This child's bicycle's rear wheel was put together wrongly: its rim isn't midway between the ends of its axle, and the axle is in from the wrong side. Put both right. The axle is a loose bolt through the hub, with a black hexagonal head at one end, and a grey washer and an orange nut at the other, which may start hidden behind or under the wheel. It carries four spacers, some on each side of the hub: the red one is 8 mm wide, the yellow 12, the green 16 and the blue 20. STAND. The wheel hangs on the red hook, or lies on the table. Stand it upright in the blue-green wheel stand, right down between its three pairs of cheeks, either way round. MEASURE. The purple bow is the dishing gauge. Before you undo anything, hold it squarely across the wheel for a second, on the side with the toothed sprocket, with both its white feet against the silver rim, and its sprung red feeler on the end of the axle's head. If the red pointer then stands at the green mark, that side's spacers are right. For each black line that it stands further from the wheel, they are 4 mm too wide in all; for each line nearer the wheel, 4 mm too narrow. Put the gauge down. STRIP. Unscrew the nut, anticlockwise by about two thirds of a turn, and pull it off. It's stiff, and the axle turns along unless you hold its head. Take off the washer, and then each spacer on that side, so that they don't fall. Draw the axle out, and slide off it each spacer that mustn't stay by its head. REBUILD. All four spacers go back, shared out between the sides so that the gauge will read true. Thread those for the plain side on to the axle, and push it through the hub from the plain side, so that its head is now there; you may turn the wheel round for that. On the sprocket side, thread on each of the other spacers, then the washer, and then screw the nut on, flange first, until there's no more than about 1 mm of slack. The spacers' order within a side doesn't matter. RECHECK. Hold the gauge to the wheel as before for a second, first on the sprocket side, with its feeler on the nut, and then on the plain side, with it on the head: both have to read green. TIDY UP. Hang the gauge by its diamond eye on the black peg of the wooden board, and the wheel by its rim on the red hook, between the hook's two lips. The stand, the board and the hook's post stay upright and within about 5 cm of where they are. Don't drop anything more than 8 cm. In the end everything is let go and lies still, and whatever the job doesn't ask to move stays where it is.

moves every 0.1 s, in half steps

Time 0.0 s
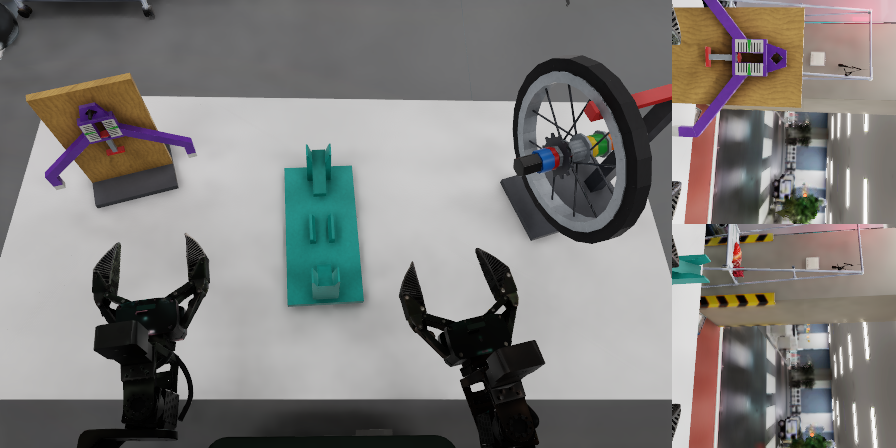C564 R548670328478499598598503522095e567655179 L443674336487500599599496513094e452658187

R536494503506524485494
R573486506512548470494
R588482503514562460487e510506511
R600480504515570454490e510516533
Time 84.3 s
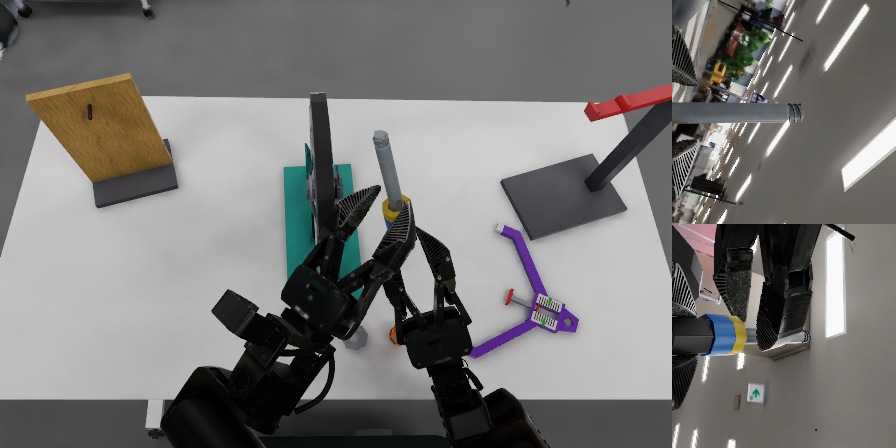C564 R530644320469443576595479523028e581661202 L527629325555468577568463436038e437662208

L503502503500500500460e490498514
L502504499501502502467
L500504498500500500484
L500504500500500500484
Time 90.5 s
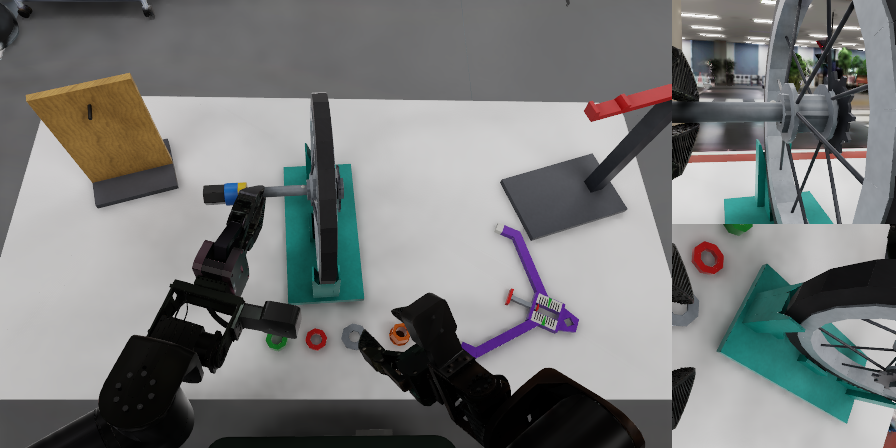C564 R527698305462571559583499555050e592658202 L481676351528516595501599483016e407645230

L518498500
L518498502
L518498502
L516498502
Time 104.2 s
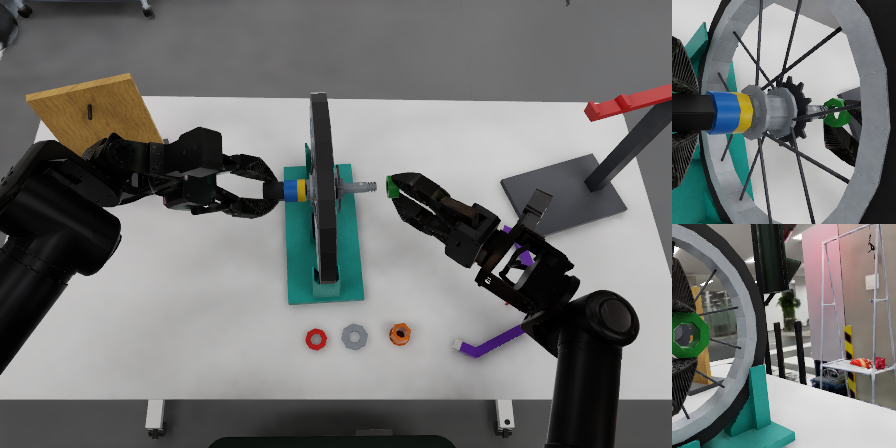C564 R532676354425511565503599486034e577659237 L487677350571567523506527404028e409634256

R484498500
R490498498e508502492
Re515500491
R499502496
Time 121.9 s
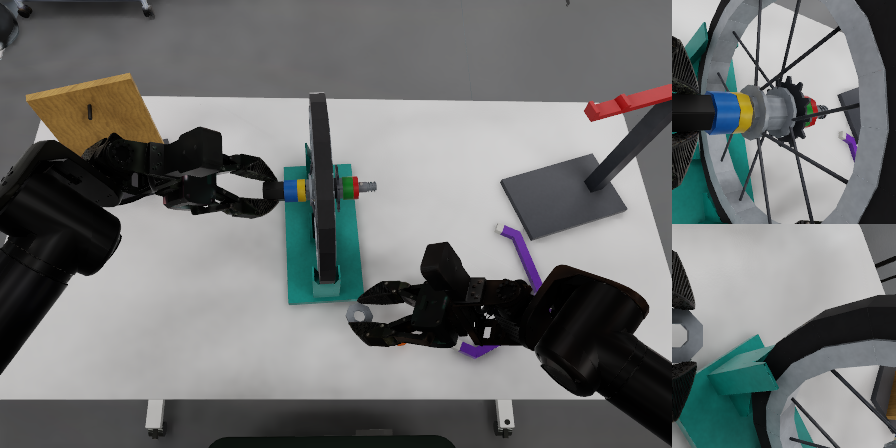C564 R519700311420557518539527588041e622635238 L487677350571567523506527404028e409634256

R534448595447554555490
R535454593447554555490
R535454593445552555490
R535454593445552556490
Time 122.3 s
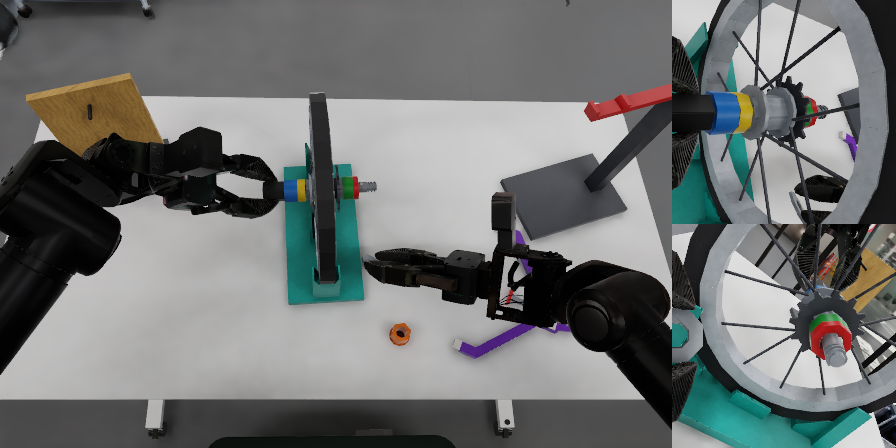C564 R525689330411532533545573551041e617640238 L487677350571567523506527404028e409634256

R535454593447554557490e456542495
R534456589447554557490e451546490
R532454588447552557490
R523458582448548553490
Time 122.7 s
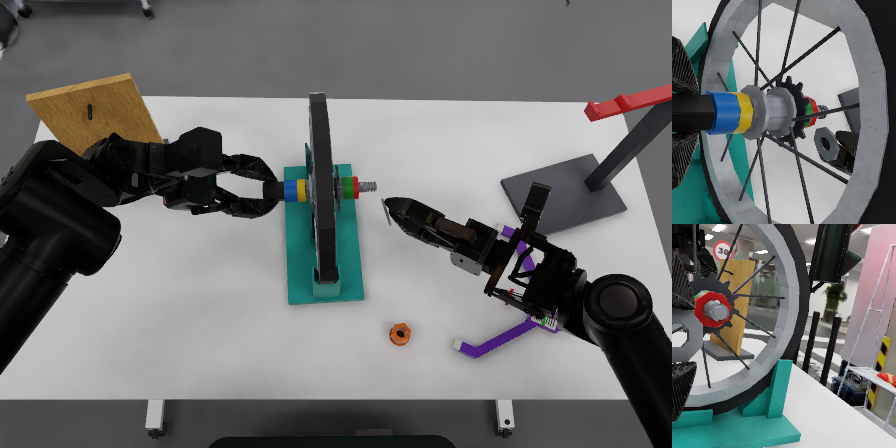C564 R531679348419514557520598504041e608647237 L487677350571567523506527404028e409634256

R513462573453544550490
R493480537474524529490
R478496507494508509490
R484500498
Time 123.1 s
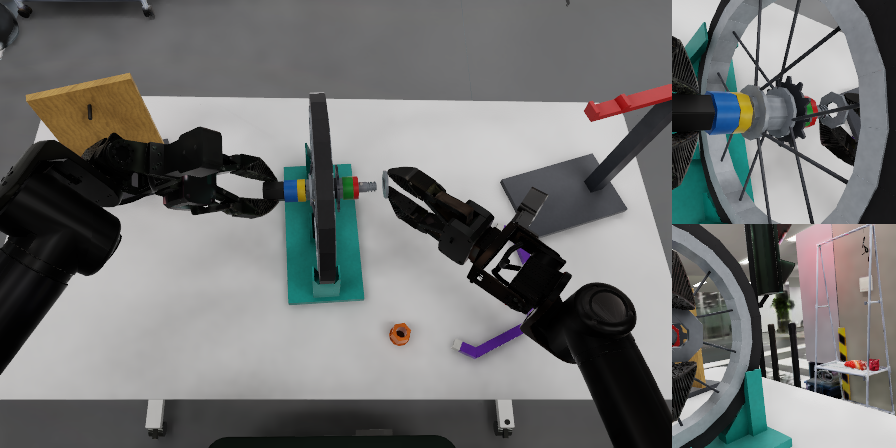C564 R530675355426511567502599486041e601652235 L487677350571567523506527404028e409634256

R493500496
hold
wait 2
R496504499500496500490
R494506499500492500490
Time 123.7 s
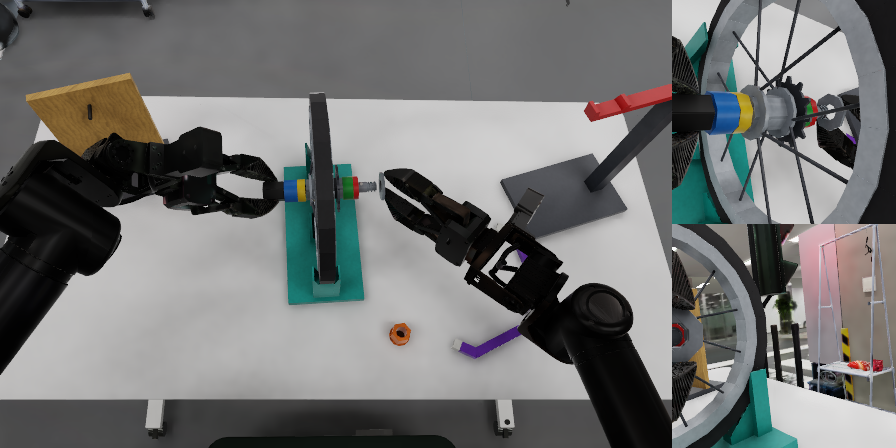C564 R529676355425510566502599486041e601652235 L487677350571567523506527404028e409634256

R490504500
R489502501
R484502500
R482500500
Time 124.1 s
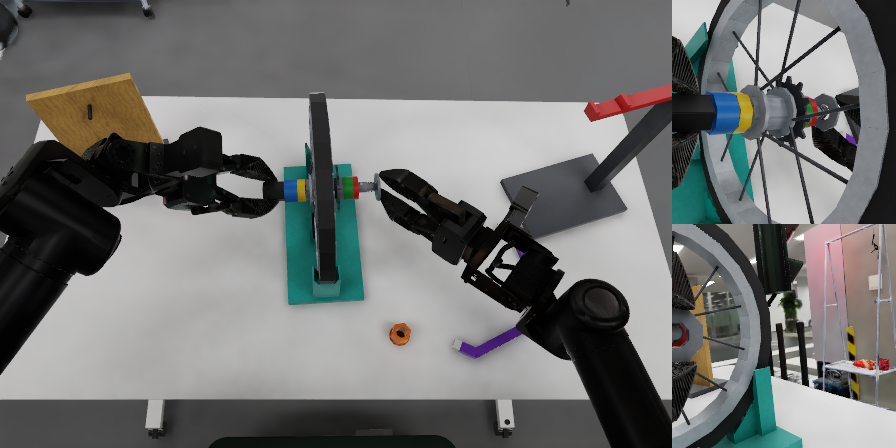C564 R527676355424511565502599486041e600652236 L487677350571567523506527404028e409634256

R480498499
R478500497
R477500494
R500500500500500500490
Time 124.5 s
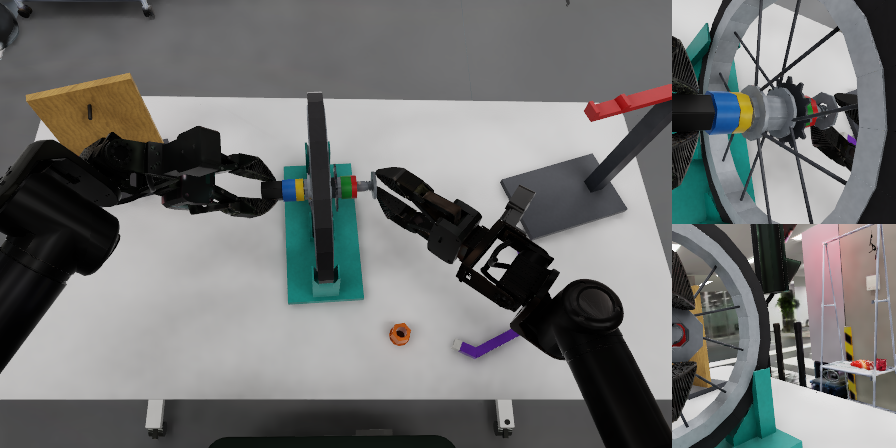C564 R526676356425511565503599487041e599653236 L487677350570567523506527404028e409634255

R500500500 L505500497
L505500497
hold
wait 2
R506500501
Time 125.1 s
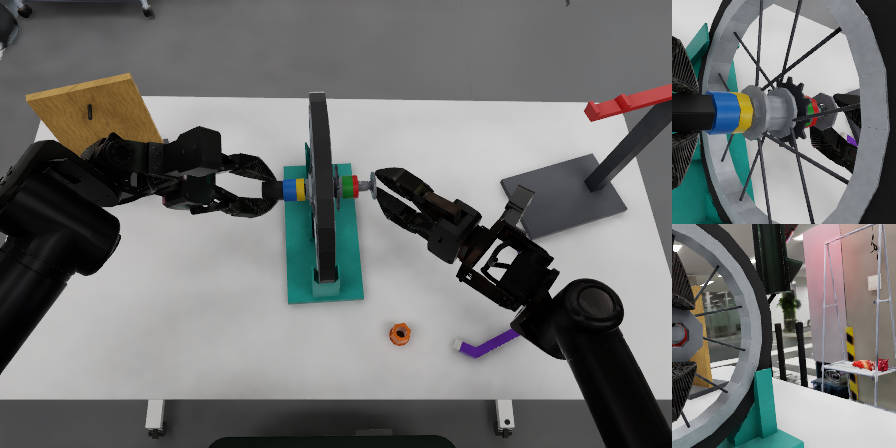C564 R526676355425511565503599487041e599653237 L487677350570567523506527404028e409634255

R512500501
R514500503
R516500504
R508498500
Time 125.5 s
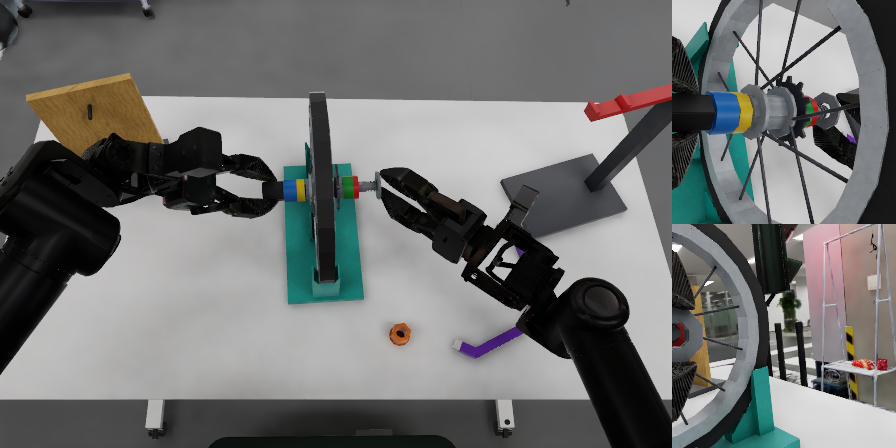C564 R528676356425511565503599486041e600652237 L487677350571567523506527404028e409634255

R504498501
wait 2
R503500497
R503500495499498504490
R497500495
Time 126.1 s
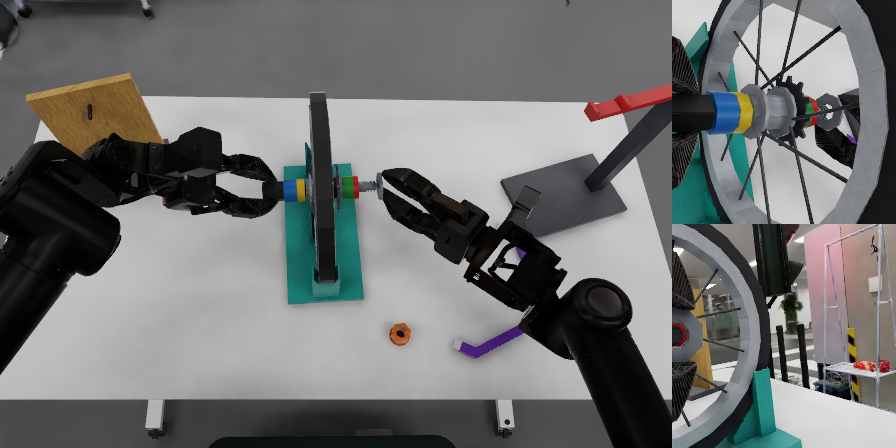C564 R528676355424510564501599486041e600652237 L487677350571567523506527404028e409634255

R492502500
R484500500
R482500498
R482500498
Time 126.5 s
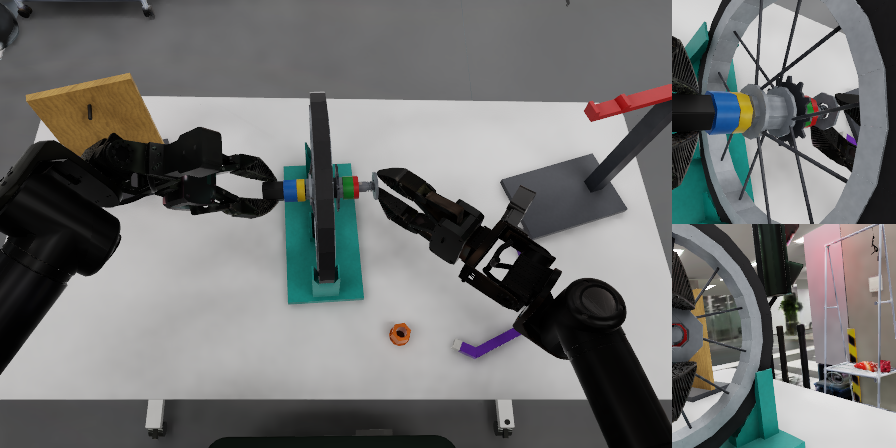C564 R526676355424510565501599486041e600652237 L487677350571567523506527404028e409634255

R482502498
R500500500
R500500500
hold
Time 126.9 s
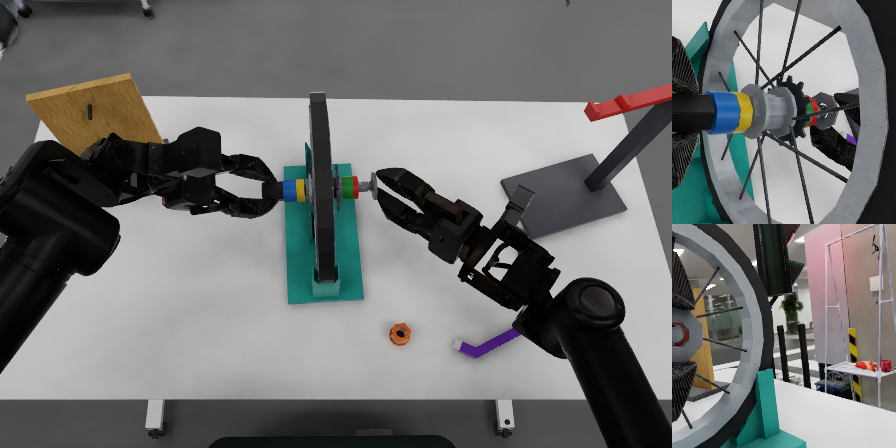C564 R526676355424510564501599486041e599652237 L487677350571567523506527404028e409634255

hold
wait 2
R506500501
R512500503
R514500501
